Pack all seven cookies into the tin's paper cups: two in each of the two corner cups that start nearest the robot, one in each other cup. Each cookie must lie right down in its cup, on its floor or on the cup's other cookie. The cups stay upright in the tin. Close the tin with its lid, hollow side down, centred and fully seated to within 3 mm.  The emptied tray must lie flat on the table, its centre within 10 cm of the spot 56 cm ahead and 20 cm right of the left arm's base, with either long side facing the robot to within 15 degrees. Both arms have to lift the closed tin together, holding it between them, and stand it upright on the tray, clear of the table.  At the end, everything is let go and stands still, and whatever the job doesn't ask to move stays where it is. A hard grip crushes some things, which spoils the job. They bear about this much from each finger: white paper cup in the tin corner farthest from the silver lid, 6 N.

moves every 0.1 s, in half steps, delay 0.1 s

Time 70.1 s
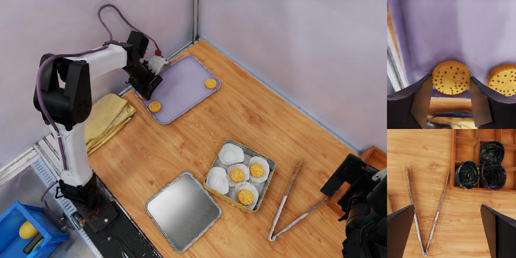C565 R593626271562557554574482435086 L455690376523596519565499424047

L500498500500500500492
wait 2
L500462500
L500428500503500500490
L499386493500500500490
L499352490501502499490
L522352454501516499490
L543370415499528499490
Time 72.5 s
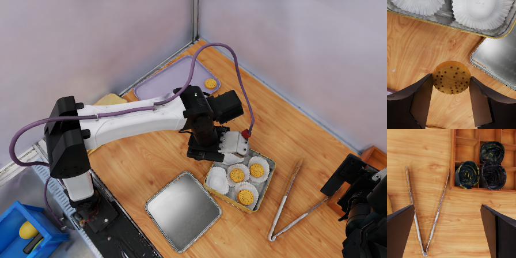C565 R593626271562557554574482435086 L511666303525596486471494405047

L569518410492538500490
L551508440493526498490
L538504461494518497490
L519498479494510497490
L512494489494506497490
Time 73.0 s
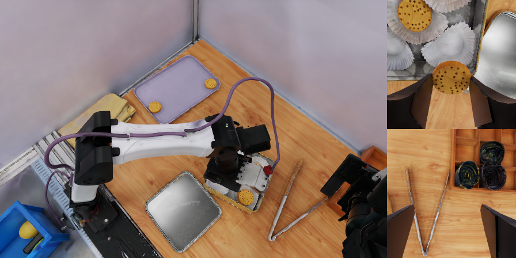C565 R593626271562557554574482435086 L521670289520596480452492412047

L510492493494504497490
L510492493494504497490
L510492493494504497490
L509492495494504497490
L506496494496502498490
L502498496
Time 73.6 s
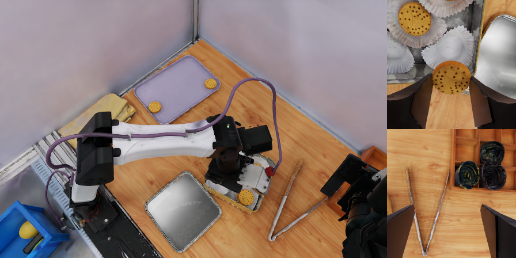C565 R593626271562557554574482435086 L522669288521595478451491413047

hold
hold
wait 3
L508508503500500497490
L514516506500500494490
L515536507502500493490
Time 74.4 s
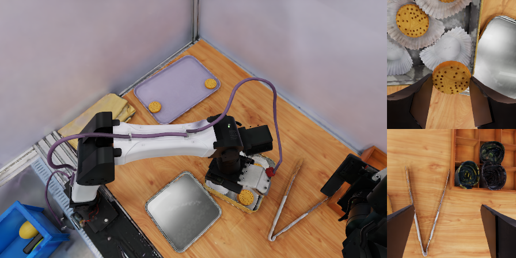C565 R593626271562557554574482435086 L522669287521595477450490414047

L517554509502500493490
L506570506
L497576503500500500490
L494566503499498501490
L497552503
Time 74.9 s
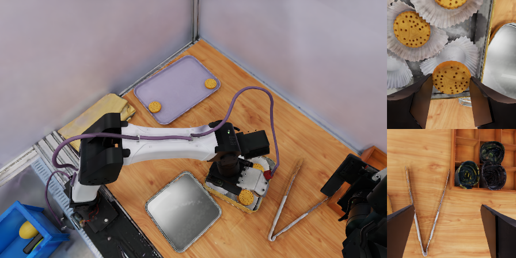C565 R593626271562557554574482435086 L523677288522595477450491414047

L498542504
L496538501500500500490
L491534503
L490532501498500504490
L487528501
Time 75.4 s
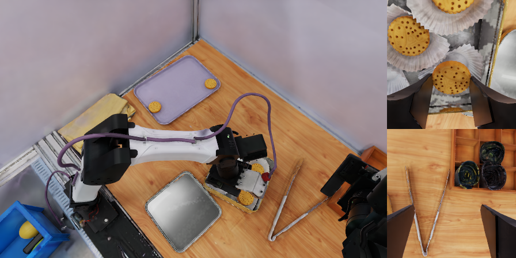C565 R593626271562557554574482435086 L524682288523595477450491414047

L489524500
L490518501
L490516501
L490516501
L490516501
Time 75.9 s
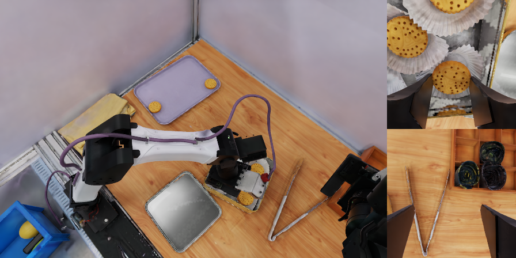C565 R593626271562557554574482435086 L524684287522595476450490414047

L490514501
L494510503
L498504504
hold
hold
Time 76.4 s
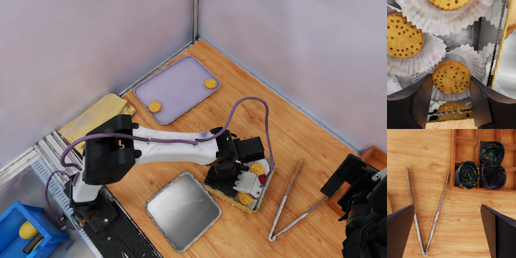C565 R593626271562557554574482435086 L523685287521595476450490414047

hold
hold
hold
L499500499501500501514
L499500499501500501506
hold
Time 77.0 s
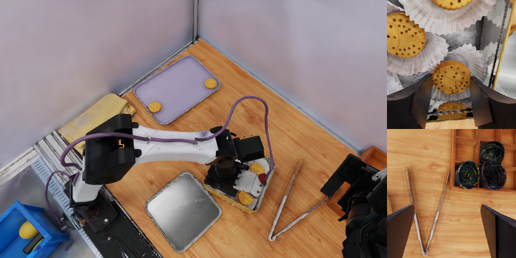C565 R593626271562557554574482435086 L523686288521595476450490414052

hold
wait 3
L500470503501498499500
L501440501502498496500
L500404503
L503370503503498494500
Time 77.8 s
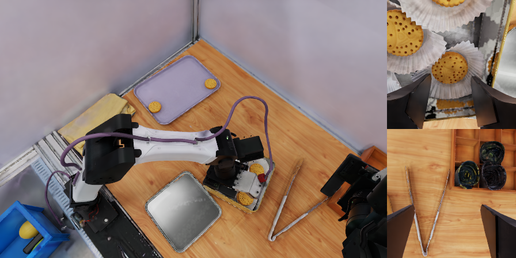C565 R593626271562557554574482435086 L521685288519595476450488414053

L481362529504486493500
L452372551504472493500
L424414589507454493500
L417454624509440492500
L405494635509432495500
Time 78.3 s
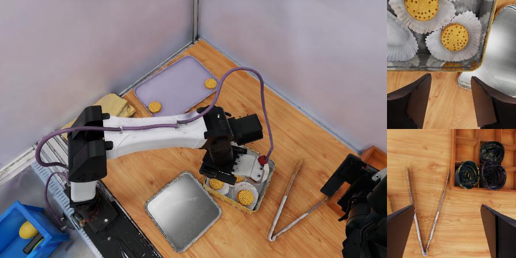C565 R593626271562557554574482435086 L516668295524595479460490409053

L411510638509432495500
L418506637513432490500
L422496638516434488500
L423490640519434485500
L422490641519432485500
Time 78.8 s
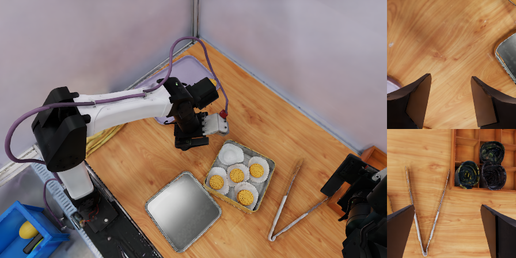C565 R593626271562557554574482435086 L495674320527596492503491400053

L419494641519432488500
L416496641517432489500
L416498638519434491500
L416502635517436492500
L428508616514446495500
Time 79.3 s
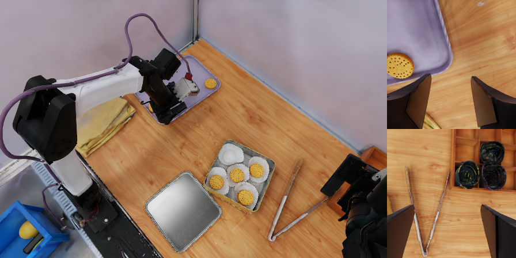C565 R593626271562557554574482435086 L477676346530595510544496410053

L441514601510452496500
L463510577509466497500
L480498563511474497500
L497484549514484495500
L508476543516490496500
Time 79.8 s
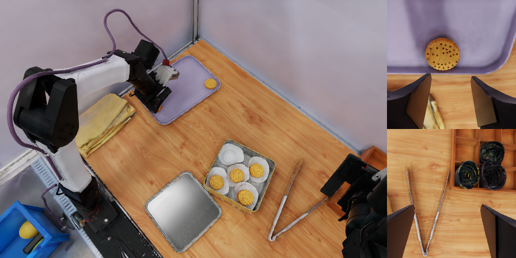C565 R593626271562557554574482435086 L465681358526595517565496424053

L510476537513494496500
L509476533513494496500
L509476533513496496500
L508480528511496497500
L506480527511496497500
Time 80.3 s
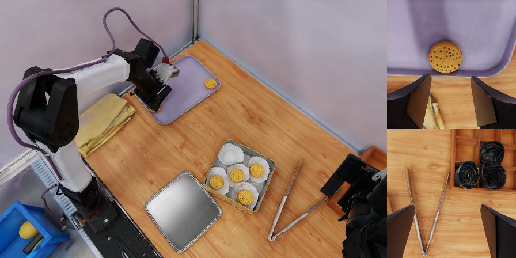C565 R593626271562557554574482435086 L465680359527595519566497425053

L504486521509496497500
L501492510
L498496504
hold
hold
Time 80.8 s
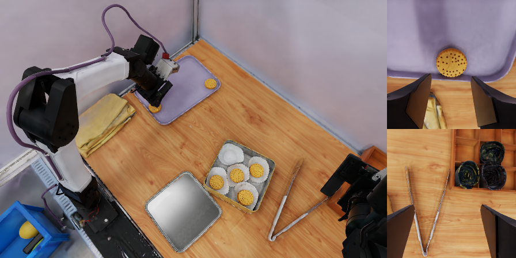C565 R593626271562557554574482435086 L466679362527593523567499426053

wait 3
L504506504503500500513
L505514511506500497513
L504534510506500497510
L501554504
L496568490496500501500
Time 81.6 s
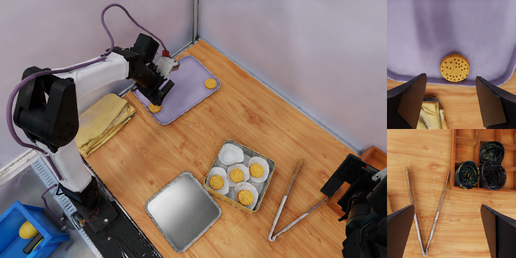C565 R593626271562557554574482435086 L467679365529592528567501426065

L491574479490500504500
L491564476489502505500
L489554474489502505500
L489542477490500504500
L491536479491500505500
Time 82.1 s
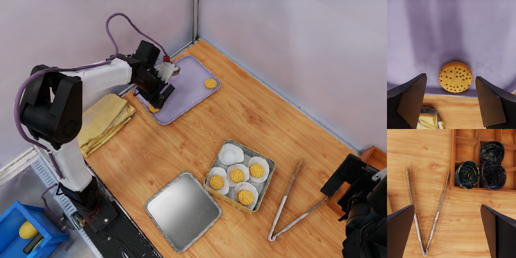C565 R593626271562557554574482435086 L467685365529592527567501426065

L489536477490502504500
L491534476490502504500
L491534476490502504500
L491534476490502504500
L492532477490502504500
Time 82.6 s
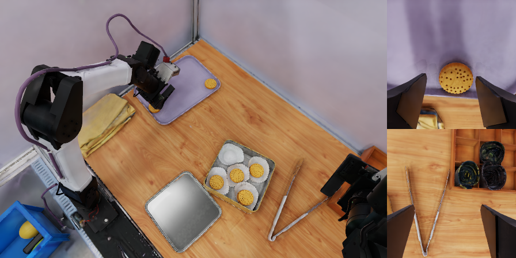C565 R593626271562557554574482435086 L467686365528592527568501426065

L495520486494502503500
L499506493
hold
L501496501
L501496501
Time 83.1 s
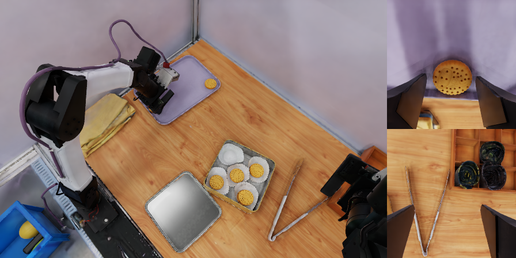C565 R593626271562557554574482435086 L466690362527594523567499426065

L503496500
L503496500
L503496500
L501496499
L500496500
L500496500
L500496500
L501496499
L501496499
L501496499
L500496500
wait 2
L501496499500500500474
L500496500500500500474
L501496501500498500480
L499496501500498500492
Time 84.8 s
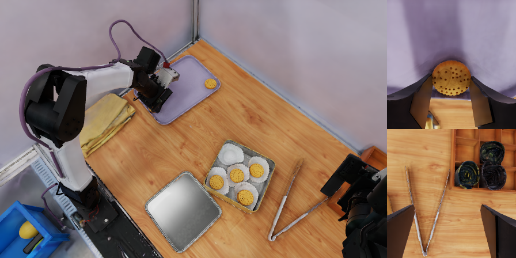C565 R593626271562557554574482435086 L466690362527593523567499426048

L500464503501498499492
L501434504504498499492
L499412496500498500490
L497398494496500501490
L497410497
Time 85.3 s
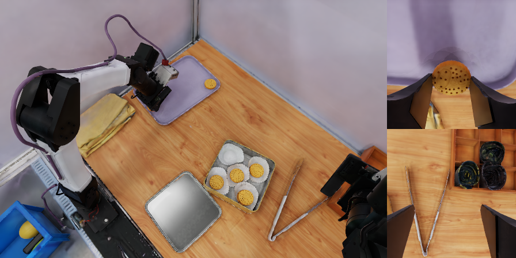C565 R593626271562557554574482435086 L465685361527594523567499426048

L497428494493498504490
L500450497494500503490
L503458506500500500490
L504468510
L504476510
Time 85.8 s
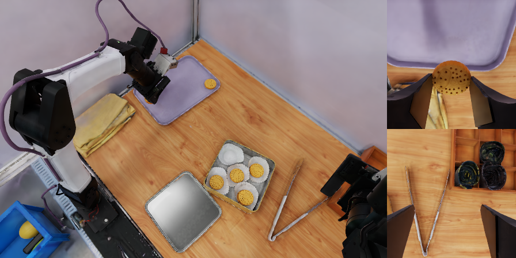C565 R593626271562557554574482435086 L465672361526594522567499426048

L505480511
L507480513
L507480513
L507478513
L504482513
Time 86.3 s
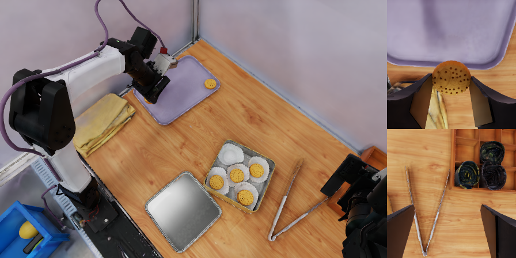C565 R593626271562557554574482435086 L465671361526594522567499426048

L503488509
L501496501
hold
hold
hold
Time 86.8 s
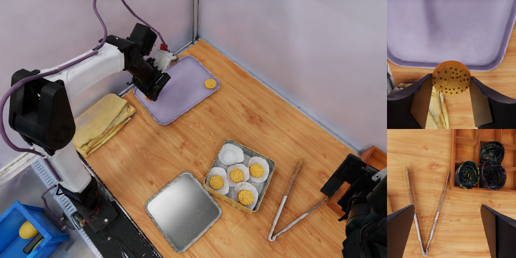C565 R593626271562557554574482435086 L466669363527593523567499426048

hold
L510500485499508501490
L521498469497518500490
L548494429496540501490
L575492393494560500490
L594494358490574501490
L597502341486580503490
L593508339486580505490
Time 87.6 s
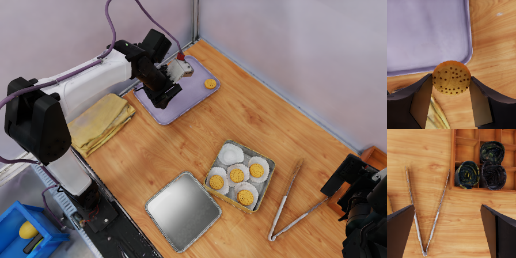C565 R593626271562557554574482435086 L478664349534593517544500410048

L589512341484580507490
L586514341486580508490
L587512345487582507490
L591512352490582504490
L599518358489582503490
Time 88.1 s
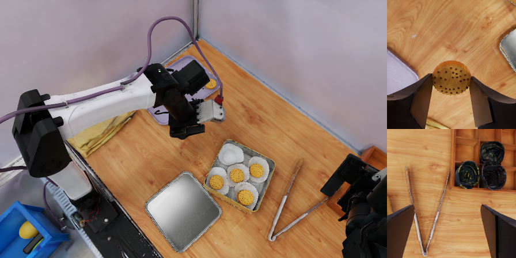C565 R593626271562557554574482435086 L496663323535593496499496400048

L598538362489580505490
L591554363487578510490
L575558381490566510490
L565554400490556510490
L543546432493538510490
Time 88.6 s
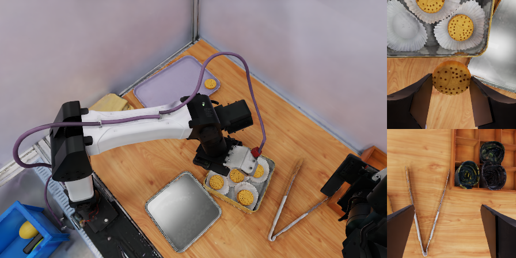C565 R593626271562557554574482435086 L517664295529592476448494415048

L529540453494526508490
L509536472496514510490
L499534482496508510490
L496532487496506510490
L496534487496506510490
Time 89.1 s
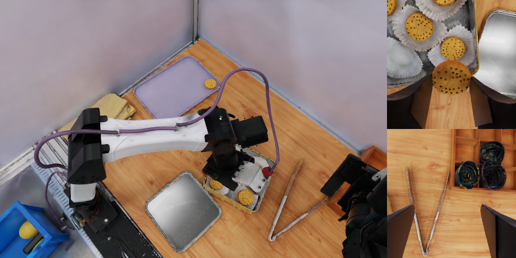C565 R593626271562557554574482435086 L523665289527592472438494422048

L496532487494504511490
L496534487494504511490
L496530490494504508490
L496520493497504506490
L497506494
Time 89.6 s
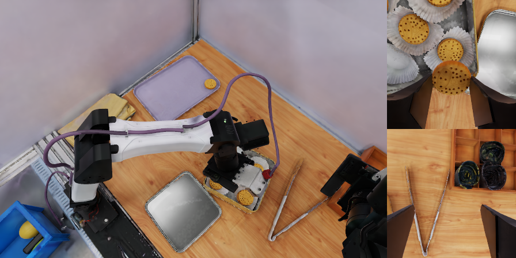C565 R593626271562557554574482435086 L523669288523593470437491423048

L496502496
L497502497
hold
hold
hold
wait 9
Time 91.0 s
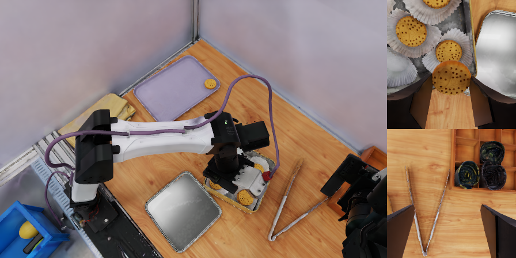C565 R593626271562557554574482435086 L522669287522593470436490424048

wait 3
L506506503500498497490
L511514503500498494490
L514534503502498493490
L518548505502498490490
L517554503500498492490
L517552503502498493490
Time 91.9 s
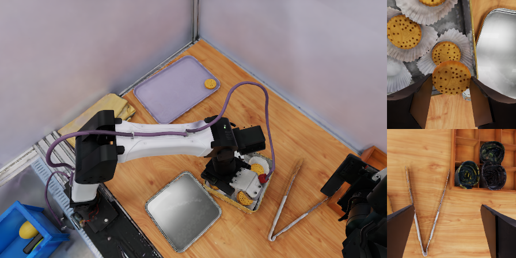C565 R593626271562557554574482435086 L521675287521593469436489424048

L518542505502498493490
L515538505500498494490
L511530503500498497490
L508524503
L511514503
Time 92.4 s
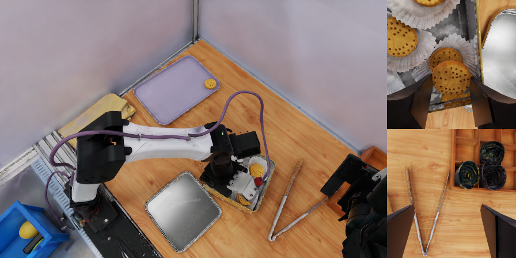C565 R593626271562557554574482435086 L521682287521593469436490424048

L508512503
L511508503
L510508502
L508506503
L508506503
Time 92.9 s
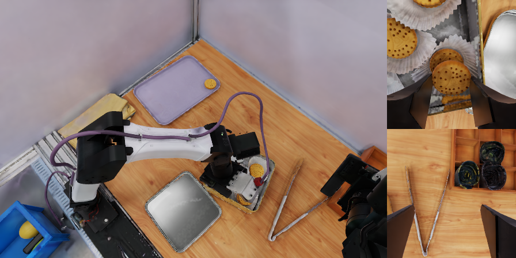C565 R593626271562557554574482435086 L521683287522593470436490424048

L508506503
L506506503
L504504502
hold
hold
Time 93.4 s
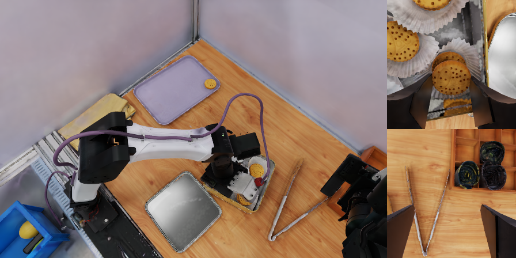C565 R593626271562557554574482435086 L522684287522593470436490424048

hold
hold
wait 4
L500496500499500501514
L500496500499500501506
L503466500500500500500
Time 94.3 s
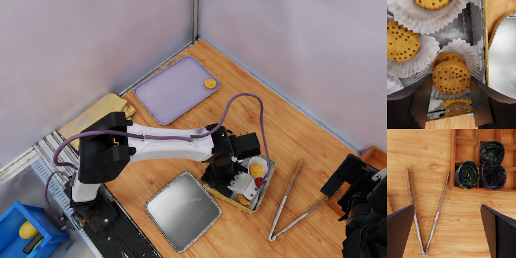C565 R593626271562557554574482435086 L522684287522593470436490423053

L503436500500502497500
L503400503502498496500
L494376506
L493386551503468492500
L496400598507442485500
